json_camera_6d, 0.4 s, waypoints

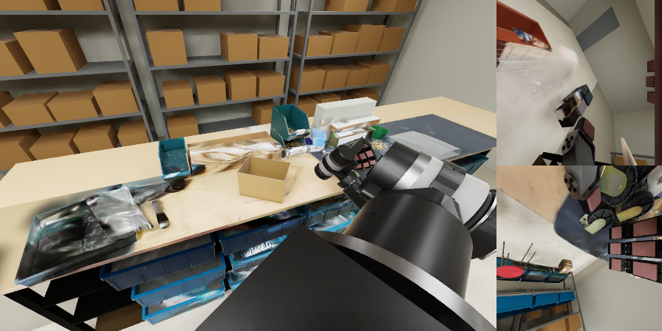R 505 22 975, 13 29 95, 98 -15 -9, 68, tips -29 90 162, -17 160 185, -22 184 162, -20 203 134. L -597 550 255, -65 -15 74, 76 -9 64, 122, tips -34 -91 164, 70 -223 214, 65 -250 189, 62 -267 155. Base. Head -44 38. Camera 655, 1 -79 -61
{"right": {"position": [0.505, 0.022, 0.975], "rotation": [-0.110, -0.945, 0.309, 0.985, -0.145, -0.093], "gripper": 0.068, "thumb": [-0.029, 0.090, 0.162], "index": [-0.017, 0.160, 0.185], "middle": [-0.022, 0.184, 0.162], "ring": [-0.020, 0.203, 0.134]}, "left": {"position": [-0.597, 0.550, 0.255], "rotation": [0.028, -0.984, -0.175, 0.759, -0.093, 0.645], "gripper": 0.122, "thumb": [-0.034, -0.091, 0.164], "index": [0.070, -0.223, 0.214], "middle": [0.065, -0.250, 0.189], "ring": [0.062, -0.267, 0.155]}, "base": [0.000, 0.000, 0.000], "head": [-0.764, 0.663]}

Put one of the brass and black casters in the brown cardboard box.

{"right": {"position": [0.505, 0.037, 0.985], "rotation": [-0.110, -0.945, 0.309, 0.985, -0.146, -0.094], "gripper": 0.055, "thumb": [-0.028, 0.091, 0.162], "index": [-0.024, 0.149, 0.176], "middle": [-0.030, 0.170, 0.151], "ring": [-0.028, 0.190, 0.124]}, "left": {"position": [-0.597, 0.550, 0.255], "rotation": [0.028, -0.984, -0.175, 0.759, -0.093, 0.645], "gripper": 0.122, "thumb": [-0.034, -0.091, 0.164], "index": [0.070, -0.223, 0.214], "middle": [0.065, -0.250, 0.189], "ring": [0.062, -0.267, 0.155]}, "base": [0.000, 0.000, 0.000], "head": [-0.763, 0.663]}
